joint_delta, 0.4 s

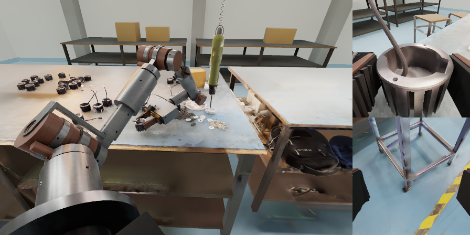R joints -101 77 113 -100 26 45 -11, 673 -469 -340, 77 0 -64, 0 -100 0, 72. L joints -33 62 108 -72 -157 118 -160, 415 601 50, -97 2 -26, 2 100 -1, 51. Torso joints 232. Base. Head 49 31. Camera 122 55 437, 57 64 -51, 75 -66 0

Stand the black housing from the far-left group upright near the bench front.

L510499500508498496497495
